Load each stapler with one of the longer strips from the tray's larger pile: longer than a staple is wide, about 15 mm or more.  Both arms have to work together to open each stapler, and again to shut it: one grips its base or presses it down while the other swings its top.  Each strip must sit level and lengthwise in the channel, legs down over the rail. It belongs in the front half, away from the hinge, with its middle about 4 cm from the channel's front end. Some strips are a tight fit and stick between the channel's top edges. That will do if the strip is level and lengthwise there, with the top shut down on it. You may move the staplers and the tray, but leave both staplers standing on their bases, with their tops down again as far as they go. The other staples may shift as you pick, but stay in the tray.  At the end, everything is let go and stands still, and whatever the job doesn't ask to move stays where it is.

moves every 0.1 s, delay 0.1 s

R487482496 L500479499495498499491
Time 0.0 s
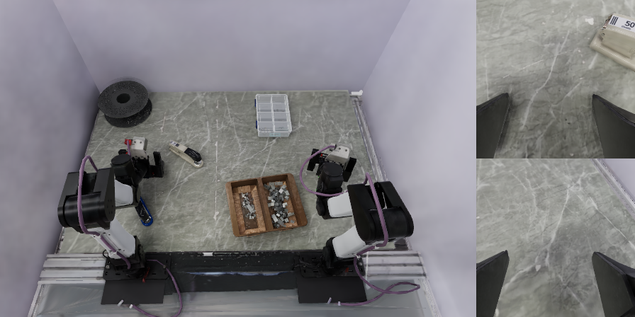C559 R587721387533521592594492468088 L424736389508541591599492494088

R475464492 L500457498490495498491
R464457489501498500500 L499451493487493498488
R464459490502498501500 L500456489487492497494
R469479488497499500500 L503488474479492495500
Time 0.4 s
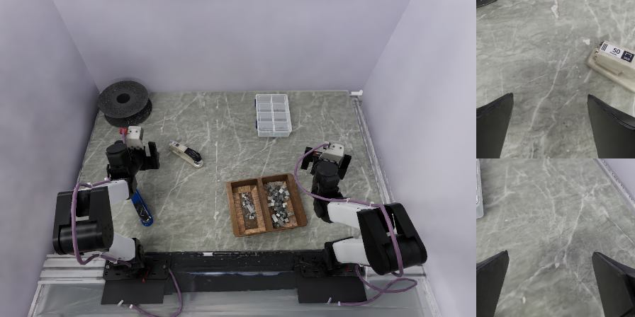C559 R577711385527517595596493474088 L423721391505541591600492498077

R468497485494498499494 L504517464472491494500
R466497485496496500494 L504518463474491494500
R463493487499494501495 L503507467479490495500
R463490488501494502500 L502500469482490496500
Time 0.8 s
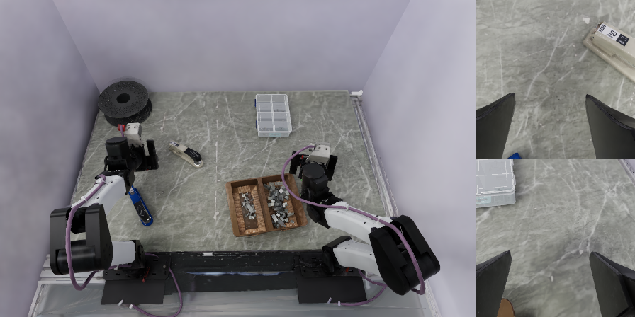C559 R564710380518522596598491483083 L424722382502560580599488507075

R461489490502494502500 L502498471483490496500
R460488490502494503500 L502498470484491497500
R459488491503494503500 L503499469484491497495
R459490491502494503500 L503499468484491497495
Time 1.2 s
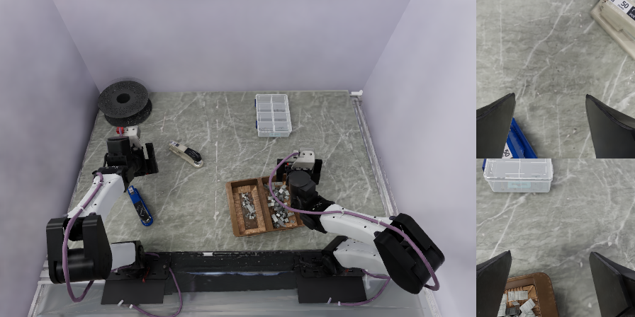C559 R550711375506523597599490496082 L425722374498572569598487516074

R459492491502494503500 L503498469484490497500
R459491492502494504494 L502497470484490497500
R458490492502494504495 L502497469484490497500
R456489492502494505500 L502497468484490497500
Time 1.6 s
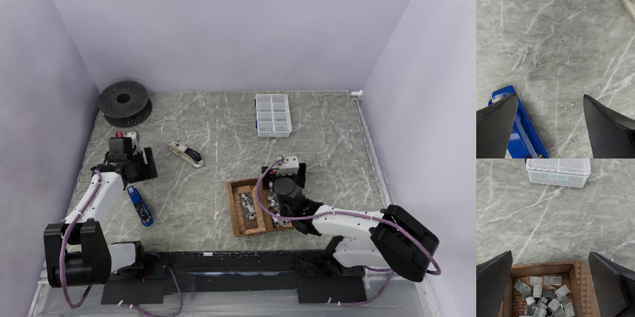C559 R536712371495525597599490508079 L426722366495582557596488526070

R455489492502494505500 L502497468484490497500
R455488492503494505500 L503497467484491497500
R455488492503493505500 L503497468484491497500
R468487496503497506500 L502497476488493498500
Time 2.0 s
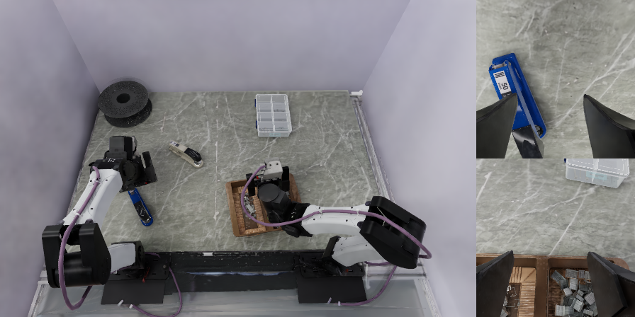C559 R522713366483526595597490520077 L426722358494590543593490535070

R467486497503496506500 L502497475488493498494
R463485496503496507500 L502498474487493498494
R454486493503493507500 L502498471485492498495
R449487490502492507494 L502497469484491498500
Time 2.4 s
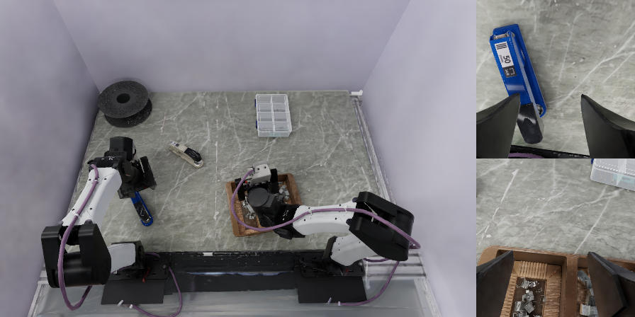C559 R512713363476526593596490528077 L427722352494595532591492541065

R449487490502491507494 L502498468483490498500
R449487491502491507500 L502499466482490498500
R448488490501490507500 L502500465481490498500
R446489489501489506500 L501499465481490498500
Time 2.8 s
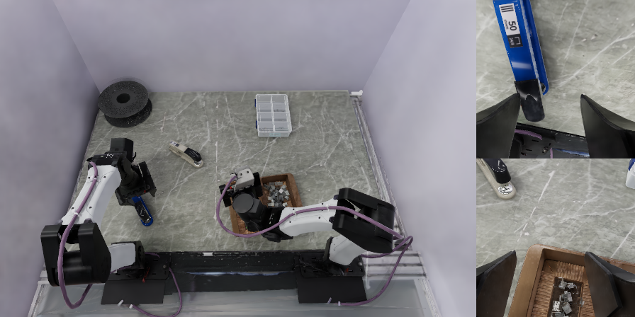C559 R500714359467526591593491536072 L428722346495598521588495548064

R448488489501489506500 L501498466482491498500
R459487492501492506500 L501497473486492498500
R465488493501493506500 L500497481490494499500
R469488495501494505500 L500496488493496499500
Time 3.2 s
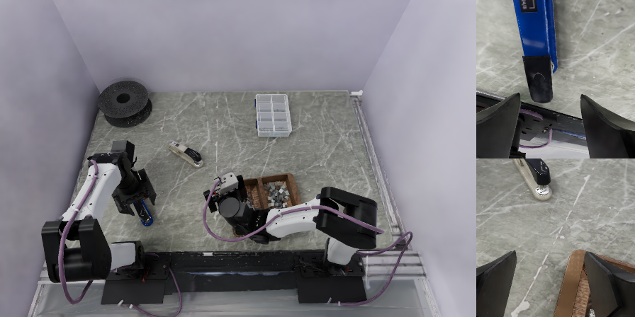C559 R485714355457526586588493546072 L429722338496600505584501554064

R469488495501494505500 L499497492495497500500
R471488495501494504500 L499496494496497500500
R475488496502495504500 L499496495497497500500
R479488497502496504500 L499497496497498500500
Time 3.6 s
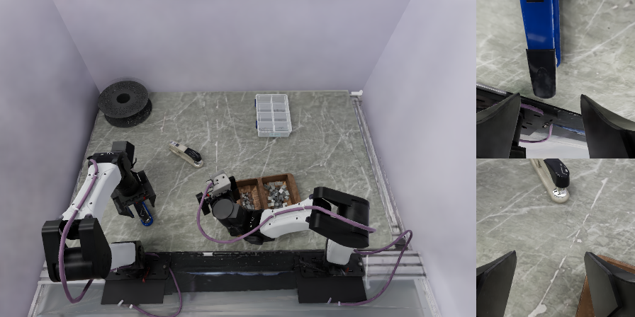C559 R479714353452526584586495551072 L429722336496600502584502555064

R480488498502496504500 L499499497
R481488498502497504500 L500500498
R480487499502497504500
R480487498502497504500
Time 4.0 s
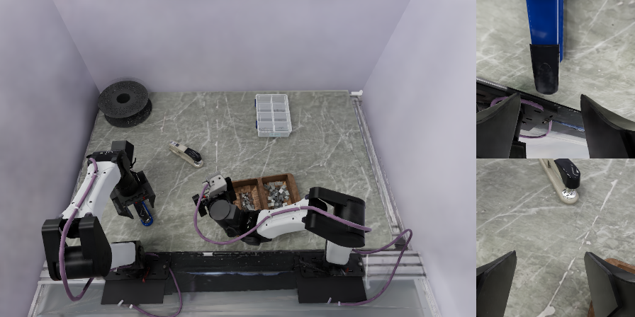C559 R476715352450526583585495553072 L428721336496600499583504556064

R483487499502497503500
R487487500502498503500
R489487501502498503500
R490488501502499503500
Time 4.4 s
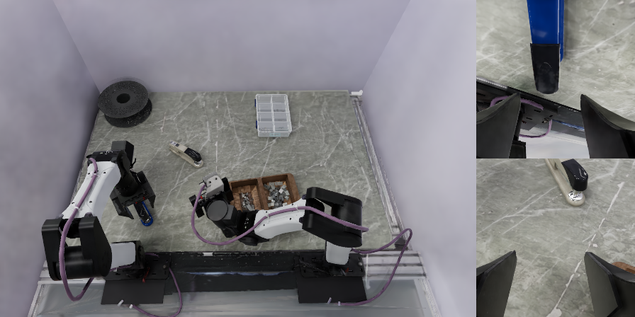C559 R474715351448526582584495555072 L428721335496600499583504556064

R490488501502499503500
R491487501502499503500
R492489501502499503500
R495493501
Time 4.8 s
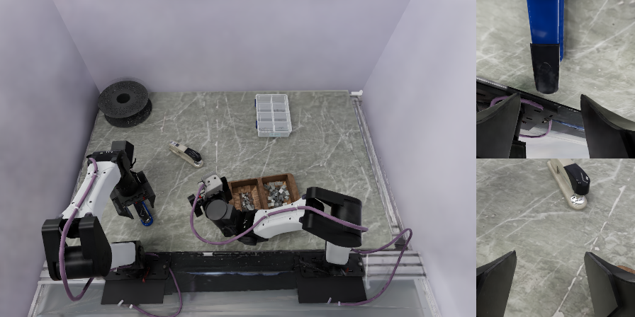C559 R472713351447524582583496555072 L428721335496600499583504556064

R497497500
hold
hold
hold
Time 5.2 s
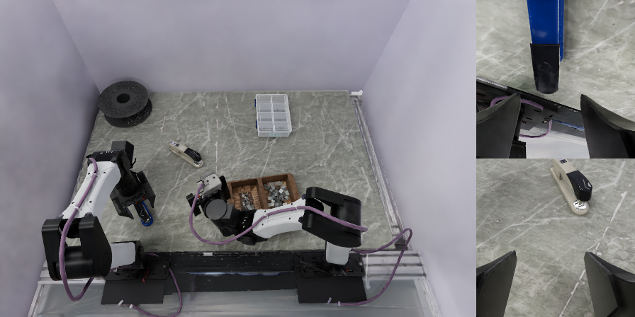C559 R471711351447522582583496555072 L428721335496600499583504556064

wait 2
L497507502501500500491
L495513504501499500491
L493517504501499500494
L494516500
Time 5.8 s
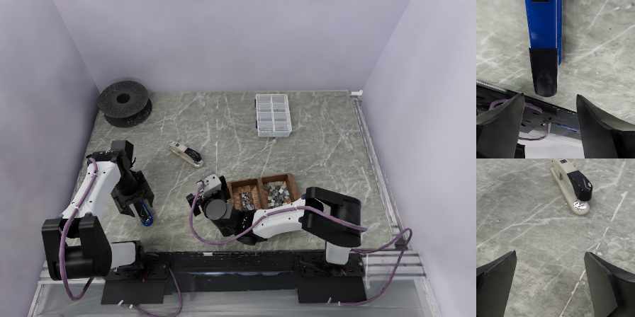C559 R471711351447522581583496556072 L428722337496600501582503557055

L496517497498500500495
L498516497498502500495
L499517496
L499517495
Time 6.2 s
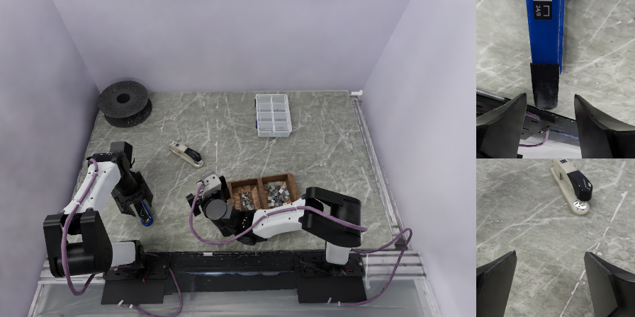C559 R471711351447522581583496556072 L427725338496600501581503558051

L499516495
L499516495
L499514494
L499511494
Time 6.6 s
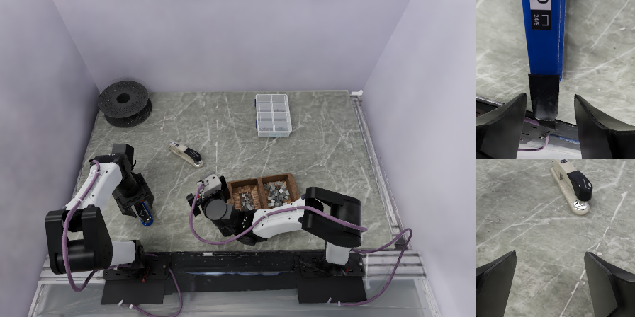C559 R471711351447522581583496556072 L427728338496600501581503558051

L499508494
L499507494
L499507493
L499507493
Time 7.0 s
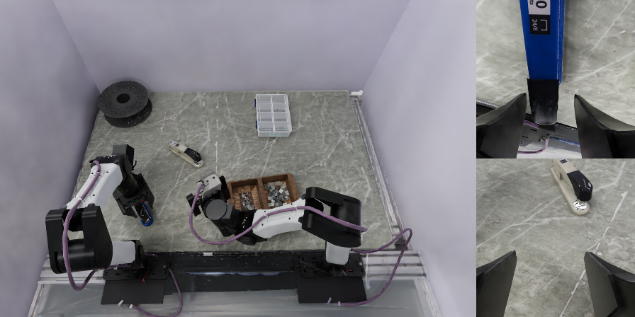C559 R471711351447522581583496556072 L427729338496600501581503558051

L499506493
L499504496
L499501498
hold
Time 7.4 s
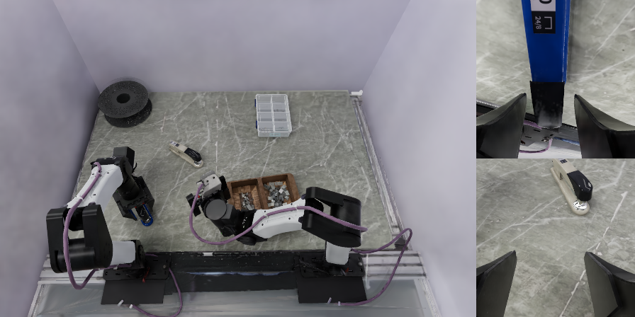C559 R471711351447522581583496556072 L427731337496600499582504557051

hold
L500500500500499500460
L500500500500499500460
L500500500500499500461
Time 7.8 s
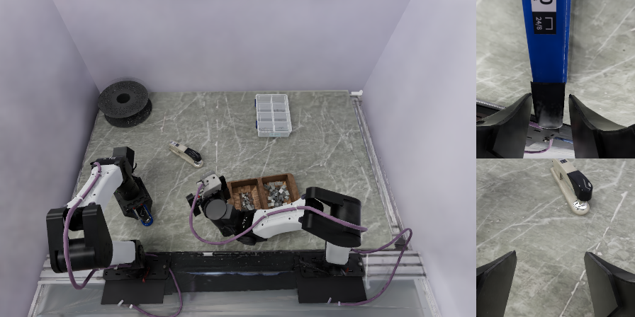C559 R471711351447522581583496556072 L427731336496600499582504557034

L500500500500499500474
L500500500500499500474
L500500500500499499474
hold
hold
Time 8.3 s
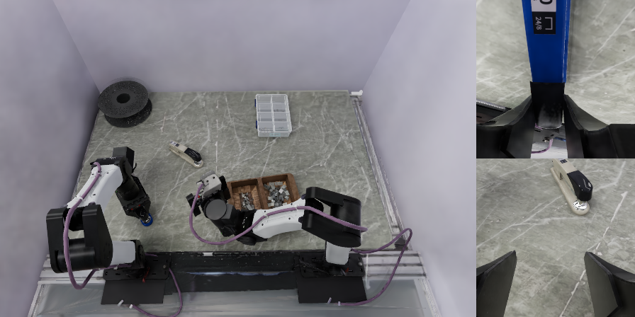C559 R471711351447522581583496556072 L426731337496600499582504557028

hold
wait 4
R486500495499498500494 L505493503
R472500491499495500494 L507486507500499500490
R459500486499493500500 L510480510500498500490
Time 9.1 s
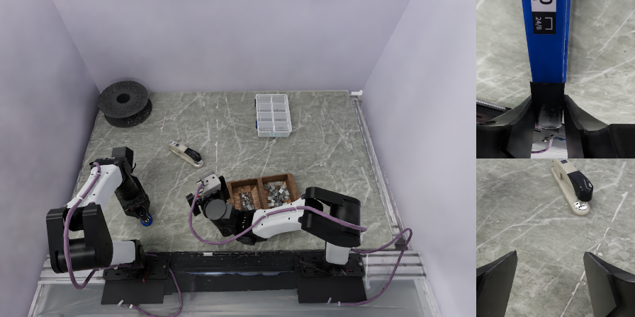C559 R470711351446522581583497556068 L426731337496600499582504558028

R458511484499492500500 L518480521501495500490
R462521484499492499500 L527484530502493500490
R467527487499492499500 L531489533501492500490
R474530490500493500500 L531493532501490500490
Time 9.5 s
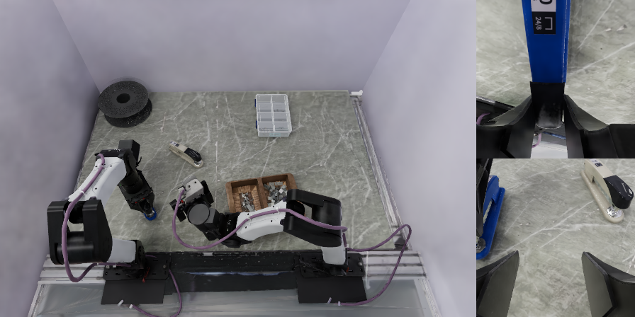C559 R457715347440524577578497562066 L431728342496600498580504559028

R479525493500494503500 L527494530502489500490
R484520495501495504500 L523494527503490500490
R487515497501495504500 L519494525503492500490
R488508497501496505500 L517494523504493500490
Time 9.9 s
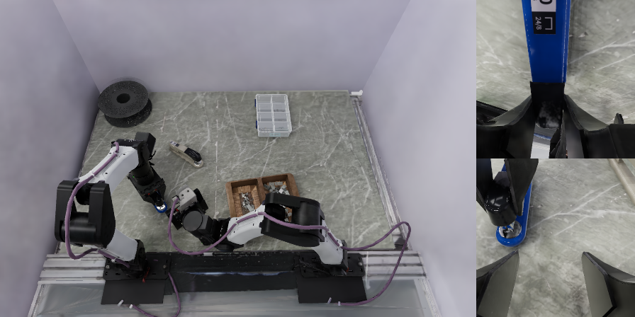C559 R452727345437527573575496566066 L438728348496600495576506565028

R490501498502497505500 L513494520504495500490
R492496499502498504500 L510497515504496500490
R494493500502499504500 L507499513504497500490
R495491500502499503500 L507501512504498500490
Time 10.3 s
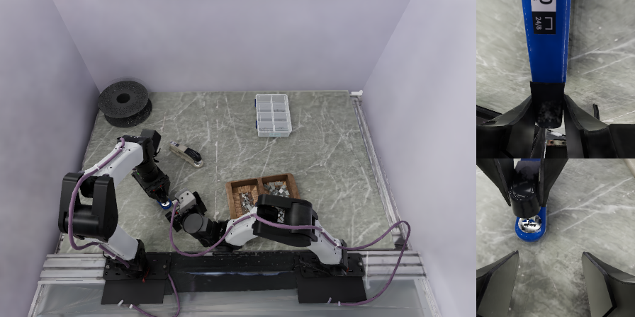C559 R451731344435526571573497568066 L441729351496600495573506568028

R496492500502499503500 L507503511504499500490
R497494500 L507504509503499501490
R497494500 L506506507
R498496500 L505505505
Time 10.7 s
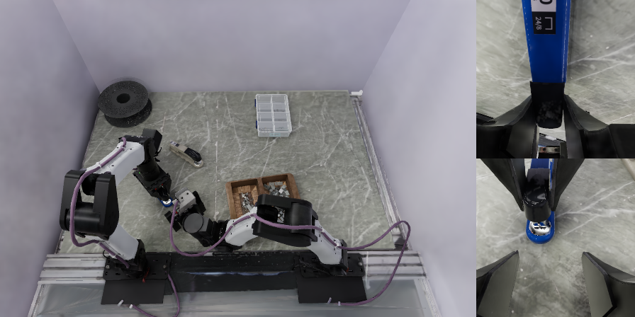C559 R450729344434524571573498568066 L442730354496600497571505570028

R499498500 L504504503
L504503502
L504503502
L504503502
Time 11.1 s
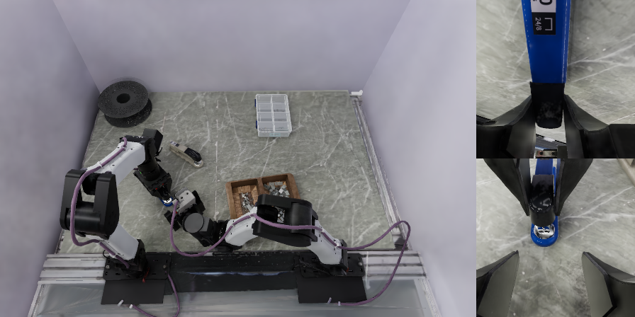C559 R449728344433522571573498569066 L442731354496600498571504570028

L503503502
L502503501
L500503501
L500503501
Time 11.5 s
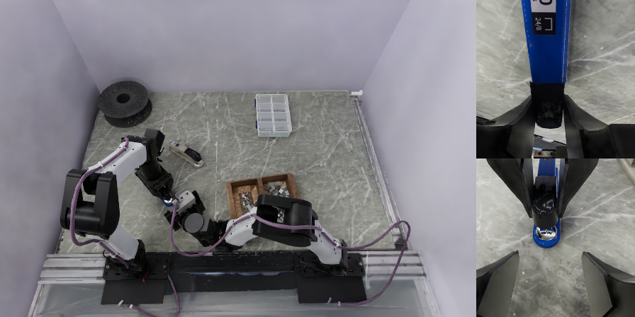C559 R449728344433522571573498569066 L443731354496600498571504570028

L500502501
L500502501
L500502501
L499502501
L499502501
L500502501
L500502501
L499502501
R493507505 L499502501
R487512509 L500502501
R483514512 L500502501
R488509509 L499502501
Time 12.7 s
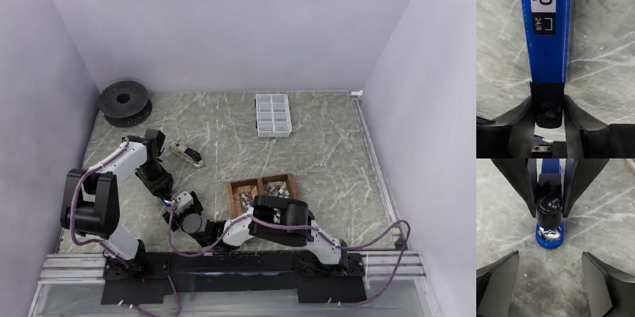C559 R447731344433523571572498569066 L443731354495600498571505570028

R491503512 L499502501
R493499514 L500502501
R492499517 L500502501
R494501516 L499502501
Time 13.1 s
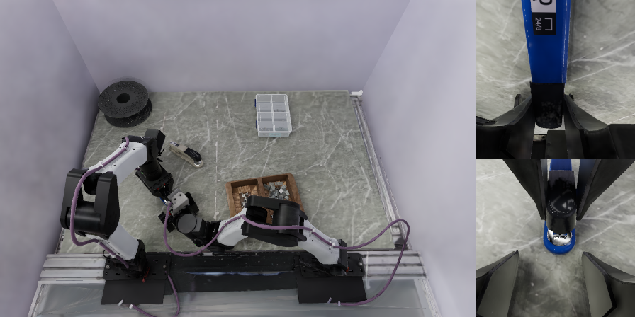C559 R443734345432523570571498570066 L443731354495600498571505570028

R495502516 L499502501
R495501514 L499502501
R495501515 L500502501
R497502514 L500502501
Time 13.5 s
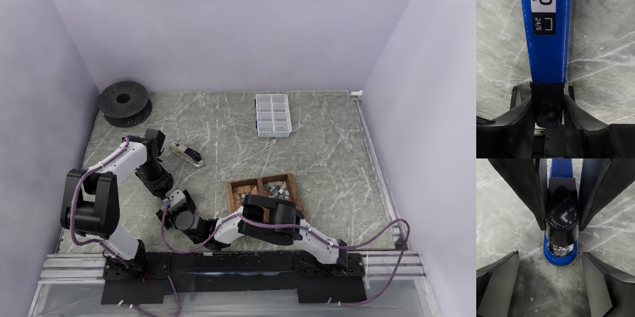C559 R441735348432522570572499570066 L443731354495600498571505570028

R500502512 L499502501
R502502510 L499502501
R503501509 L500502501
R502500509 L500502501
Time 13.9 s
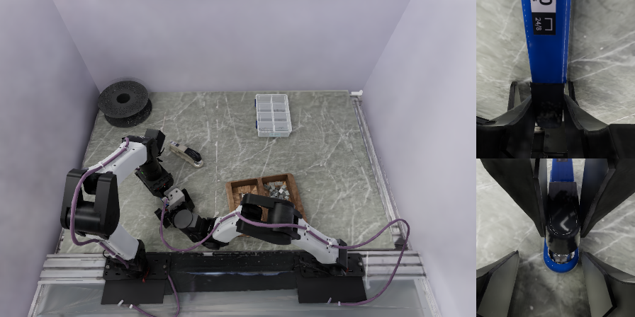C559 R440735349432522570572499570066 L443731354495600498571505570028

R502500509 L499502501
R502500508 L499502501
R502501505 L500502501
R501501502 L500502501
L499502501
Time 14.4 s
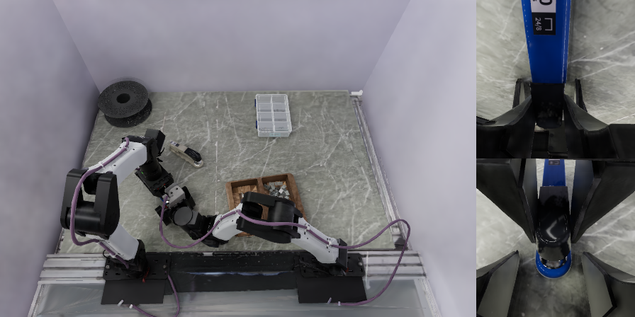C559 R440735351433522571572498569066 L443731354495600498571505570028

L499502501
L499502501
L500502501
L500502501
R500500499500500500460 L499502501
R500500499500500500460 L499502501
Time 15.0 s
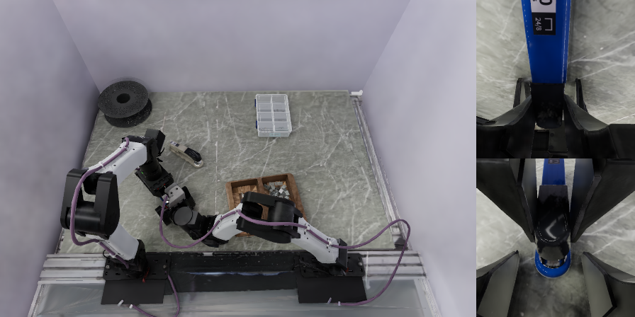C559 R440735351433523571572498569066 L443731354495600498571505570028

R500500499500500500460 L499502501
R499500498499499500463 L500502501
R499500498499499500463 L500502501
R499500498499499500463 L500502501
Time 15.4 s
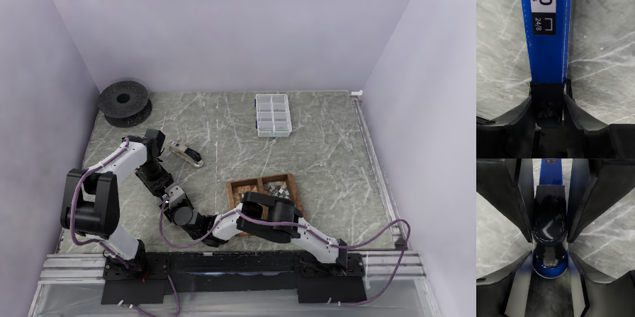C559 R441735351434523571573497568038 L443731354495600498571505570028

L500502501
R499500498 L500502501
L500502501
L500502501
L500502501
L500502501
L500502501
L500502501
L500502501
L500502501
L500502501
L500502501
L500502501
L499489502
L498476502500500499490
L495465506
L492456509500500498490
L489449514500500497490
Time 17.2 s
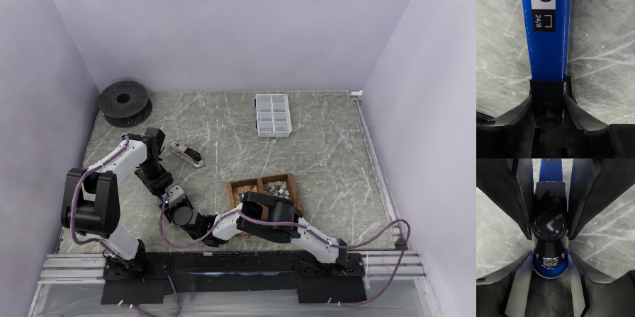C559 R440735351433523571573499569038 L442729354494600496571507570028

L487447517501501496490
R502500500 L484451520502501496490
R503500501 L481454521502501497490
R503500500 L478457525503501497490
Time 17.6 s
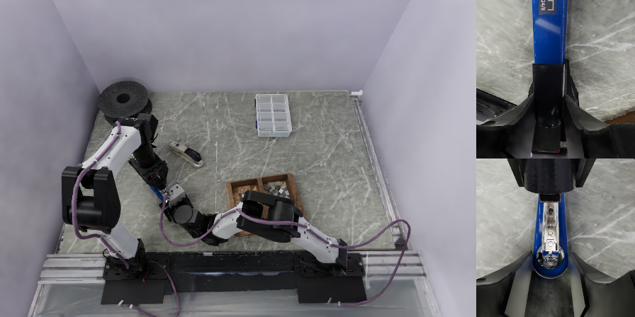C559 R440735352433523570572500569038 L440719358496600493571508570028

R503500500 L475460528504501498490
R503501500 L472464531505501498490
R503500500 L469467534506501499490
R503501500 L466472537507501500505
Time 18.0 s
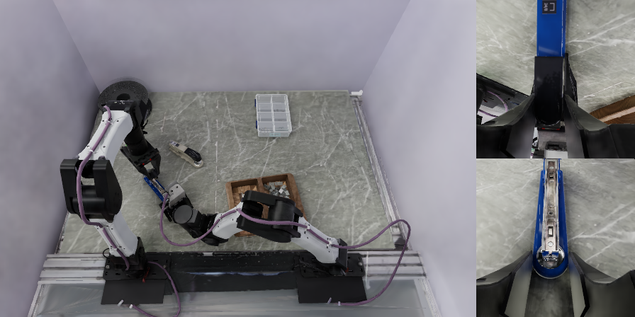C559 R440735352433523570572499569038 L435710364500599487572509569028

R503501501 L466477537508500500500
R502501500 L471482532509500501500
R502501500 L473487530510500501500
L476491528509500502500
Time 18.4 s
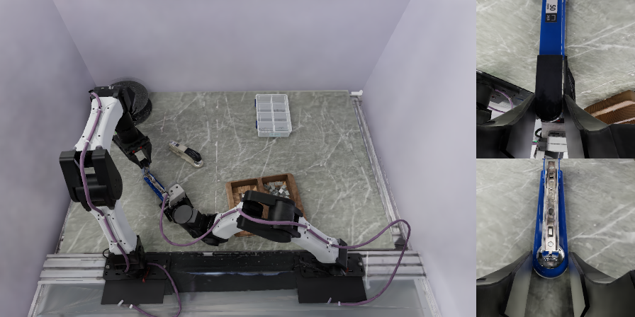C559 R440735352433523570572499569038 L429705370502599486572509569028

L477493527508500502500
L479494525508500502500
L480496524509500502500
L481497523510500503500
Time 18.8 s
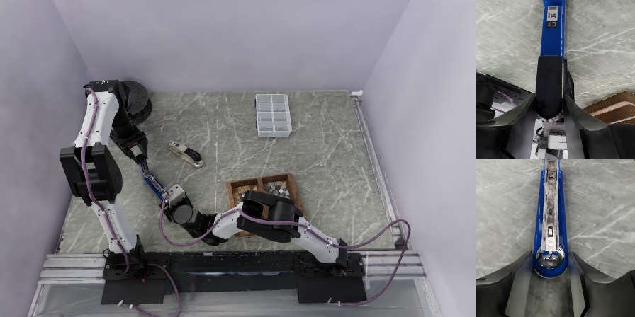C559 R440735352433523570572498569038 L426703373502599486572508569028

L481497524510500503500
L481498524510500503500
L480498525510500503500
L480499524509500503500
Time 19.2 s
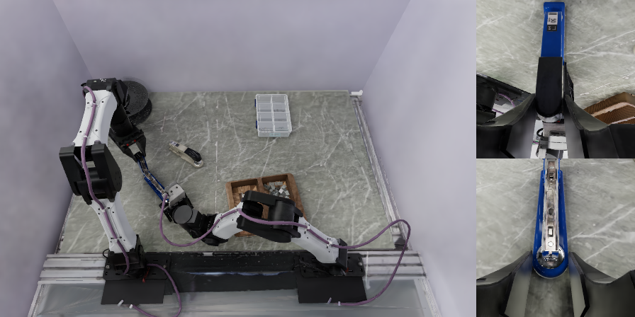C559 R440735352433523571572498569038 L425703375502599487572508569028

L482499523509500503500
L484500520508499503500
L485500518508499503500
L486500517508500503500
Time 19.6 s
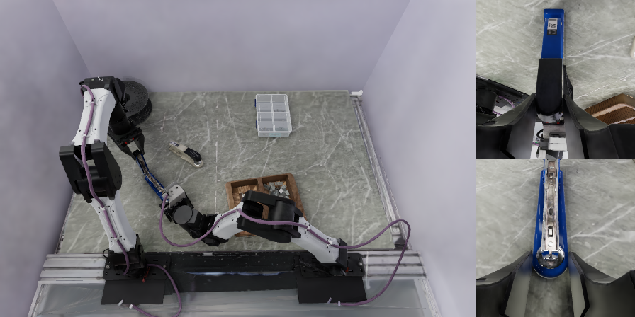C559 R441735352433523571573498569038 L423703376502599487572507569028

L486500517508500503500
L486500517508500503500
L487500517508500503500
L489500514507500503500
L494501510505500502500
